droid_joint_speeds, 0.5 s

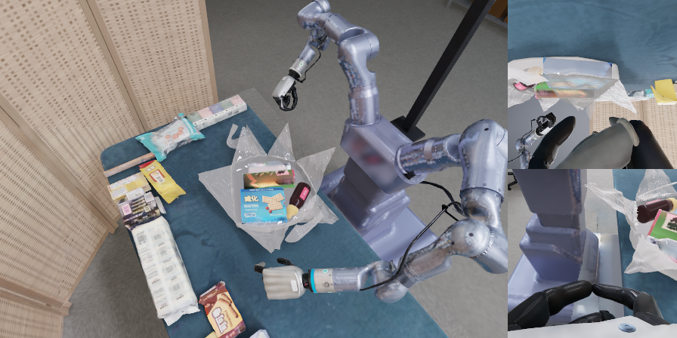R joints -7 -62 -22 -68 -113 94 60, 93 -382 135, -9 84 -53, 99 11 0, 0, tips -9 103 101, -32 113 133, -36 84 91, -54 79 83, -68 78 71. L joints -60 -76 -2 -69 81 37 -49, 491 124 138, -20 -84 -49, 97 -24 1, 35, tips 16 95 119, 34 128 142, 30 73 86, 44 80 72, 60 82 59. Camera 666 343 1007, -27 -51 -82, -88 48 0

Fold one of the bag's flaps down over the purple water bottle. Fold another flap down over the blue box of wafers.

[0.19, -0.27, 0.12, -0.30, 0.20, -0.42, -0.37, 1.00, 0.000, 0.000, 0.000, 0.000, 0.000, 0.000, 0.000, 0.000, 0.000, 0.000, 0.000, 0.000, 0.000, 0.000, 0.000, 0.06, -0.42, -0.17, -0.06, -0.48, -0.01, 0.80, 1.00, -0.010, 0.012, -0.028, -0.001, -0.035, -0.012, 0.000, 0.000, 0.000, 0.000, 0.000, 0.000, 0.000, 0.000, 0.000]
